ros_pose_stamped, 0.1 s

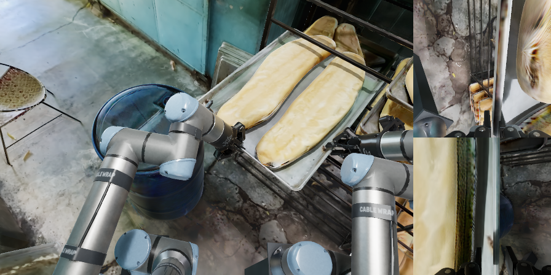R 317 -340 360, 37 43 -82, -52 -63 -57, 30. L 301 -46 352, 14 -56 -82, 67 -55 49, 10. Camera -97 45 1063, 52 2 -85, 6 -100 1
right_pose: {position: {x: 0.3167, y: -0.3399, z: 0.3603}, orientation: {x: -0.897, y: 0.325, z: -0.107, w: 0.280}}
right_gripper: {position: 0.0301}
left_pose: {position: {x: 0.3013, y: -0.0459, z: 0.3518}, orientation: {x: 0.880, y: 0.365, z: -0.046, w: 0.300}}
left_gripper: {position: 0.0101}

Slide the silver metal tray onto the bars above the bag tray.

right_pose: {position: {x: 0.3091, y: -0.3477, z: 0.3721}, orientation: {x: -0.897, y: 0.325, z: -0.107, w: 0.280}}
right_gripper: {position: 0.0298}
left_pose: {position: {x: 0.3087, y: -0.0513, z: 0.3509}, orientation: {x: 0.880, y: 0.364, z: -0.045, w: 0.301}}
left_gripper: {position: 0.0002}
